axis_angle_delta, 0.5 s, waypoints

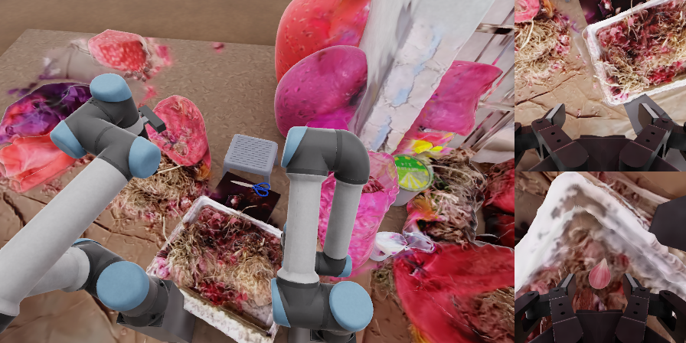R 252 -169 418, 0 0 -100, -96 -28 0, 55. L 330 309 904, 2 1 -100, -67 -75 -2, 85. Camera -171 -45 1630, 57 2 -82, 8 -100 3

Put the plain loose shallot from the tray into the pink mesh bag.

right position: 0.0 0.0 -1.3; rotation: 0.21 -0.96 -0.16 0.1
left position: 0.0 0.0 0.0
